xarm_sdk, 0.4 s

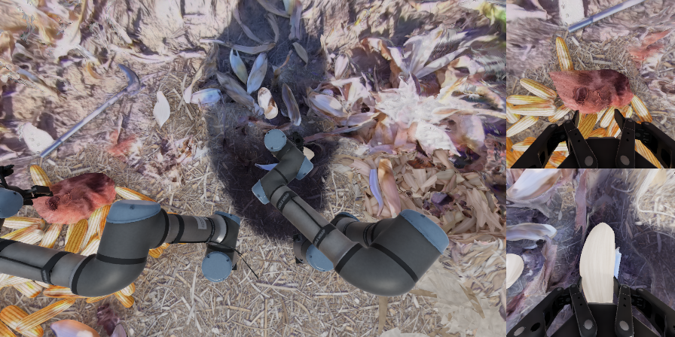R 452 -113 101, 6 -26 -96, -98 -20 0, 62. L 317 860 224, 0 0 -100, 34 -94 0, 74. Camera 214 93 1144, 17 -6 -98, -8 -100 4
right.set_servo_cartesian([452.5, -113.4, 101.3, -179.8, -15.4, -78.6])
right.set_gripper_position(602)
left.set_servo_cartesian([317.1, 860.3, 223.7, -180.0, 0.1, 20.1])
left.set_gripper_position(716)

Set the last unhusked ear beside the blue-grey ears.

right.set_servo_cartesian([455.4, -116.4, 134.9, -180.0, -15.3, -78.6])
right.set_gripper_position(218)
left.set_servo_cartesian([317.1, 860.5, 223.9, -179.9, 0.0, 20.1])
left.set_gripper_position(722)
